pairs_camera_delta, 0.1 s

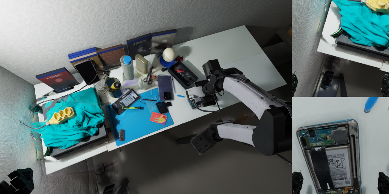R 294 0 769, -2 31 95, -21 -93 30, 86. L -372 241 401, -26 -6 96, 81 -55 18, 94. Camera 768, 1 -33 -94

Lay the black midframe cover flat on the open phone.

R: position x=-24 y=+8 z=-29 rotation rx=-1.1 ry=+5.7 rz=+14.7 grip=+1 | L: position x=+0 y=+0 z=+0
